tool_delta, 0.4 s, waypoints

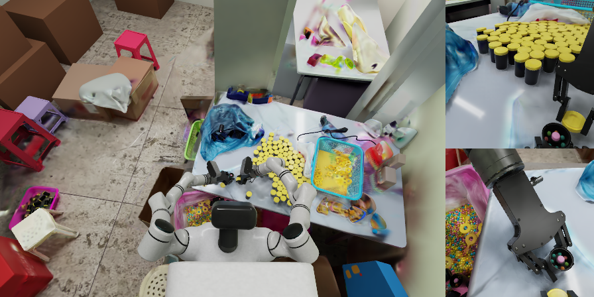R 130 1297 559, -48 87 12, 21 -1 98, 28. L 81 1309 576, 74 58 34, 41 0 -91, 29. Camera 1332, 2 86 51, 100 -3 0

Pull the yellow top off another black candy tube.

R493496515501500500472 L499500504500501499471
